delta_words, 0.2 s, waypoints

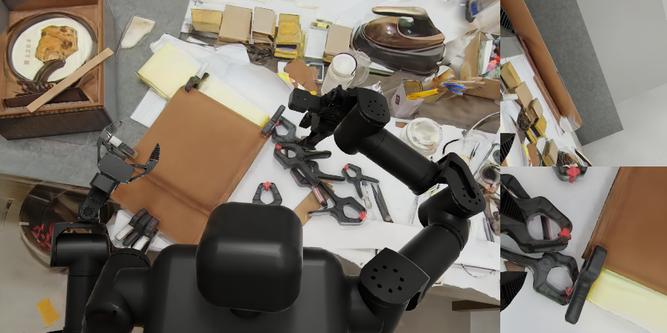R 168 1062 505, -34 94 5, 13 0 99, 52. L -249 905 447, 48 -9 87, 83 38 -41, 94. Camera 1167, 1 93 36, 100 -1 0

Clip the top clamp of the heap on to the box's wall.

R left 25 down 42 near 1 tipnear 1 tipleft 1 close 16 L up 1 ccw 1
